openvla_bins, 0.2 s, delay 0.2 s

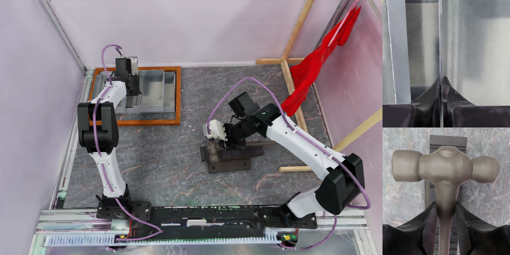R 122 64 903, -55 42 72, -15 -90 41, 25. L -253 -163 1133, 0 -19 98, 100 -2 -1, 3. Camera 998, -2 -48 -88

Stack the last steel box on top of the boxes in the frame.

128 131 137 118 134 126 0 128 126 112 121 128 128 116
